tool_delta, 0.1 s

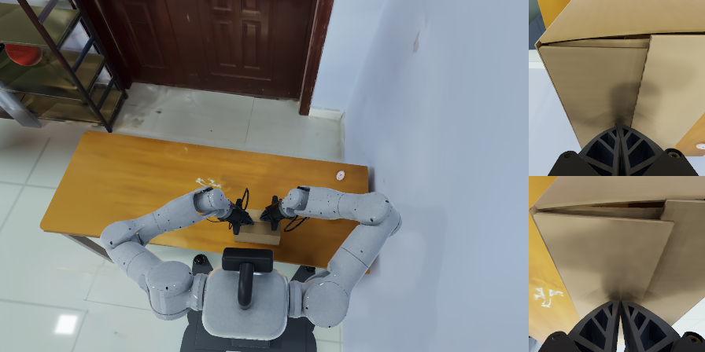R 13 1253 476, -58 82 3, -5 0 -100, 0. L -29 1255 454, 57 82 -3, 5 0 100, 0. Camera 1406, 2 88 48, 100 -2 0

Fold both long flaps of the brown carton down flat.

R501500486500501500515 L497499488500500500515
